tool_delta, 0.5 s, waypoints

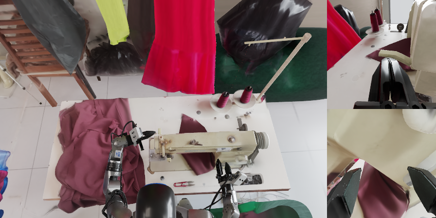R 266 1030 226, -4 15 99, 71 70 -8, 65. L -59 970 355, 92 15 36, 35 9 -93, 0. Camera 1122, -1 90 44, 100 1 0

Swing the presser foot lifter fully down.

R514482484498497502501 L517499510500503500500
